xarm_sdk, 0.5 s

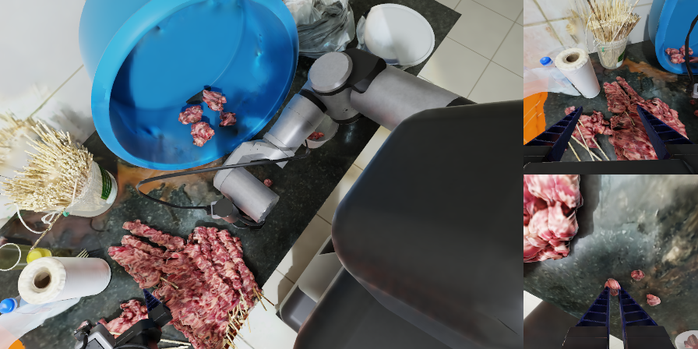R 275 -19 15, 1 0 -100, 71 -71 0, 16. L 342 329 208, 79 -19 -58, -26 -97 -4, 103. Camera 169 80 874, 18 -21 -96, -79 -62 -1
right.set_servo_cartesian([275.3, -19.1, 14.8, 179.8, -0.3, 44.8])
right.set_gripper_position(133)
left.set_servo_cartesian([341.6, 329.3, 207.8, -176.0, -54.4, -18.1])
left.set_gripper_position(850)

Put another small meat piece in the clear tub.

right.set_servo_cartesian([275.0, -19.7, 44.4, 179.8, -0.3, 44.7])
right.set_gripper_position(14)
